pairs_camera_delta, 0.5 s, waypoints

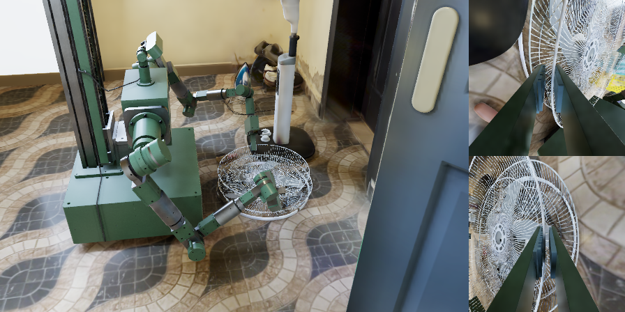R 182 180 1871, 31 34 89, 19 89 -41, 7. L 95 -40 2199, 8 99 -8, 15 -10 -98, 11. Camera 1311, 0 -83 -56

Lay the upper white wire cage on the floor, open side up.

R: position x=+4 y=-13 z=-28 rotation rx=+0.1 ry=-0.1 rz=+0.0 grip=-7 | L: position x=+5 y=-14 z=-28 grip=-11
